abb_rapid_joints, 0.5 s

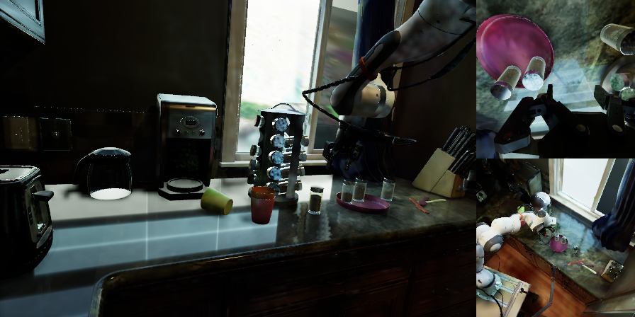R joints -20 25 -7 -108 8 147 -6, 624 -305 148, 22 -9 -97, 43 90 2, 68. Camera 80 583 349, 77 -60 -19, -60 -80 7
MoveAbsJ [-19.9,24.9,-6.8,-107.6,7.6,147.0,-5.8], vmax, fine, tool0;
g_MoveTo 67.9;

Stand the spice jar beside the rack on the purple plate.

MoveAbsJ [-10.3,19.7,-7.4,-116.6,1.8,147.6,5.3], vmax, fine, tool0;
g_MoveTo 67.8;
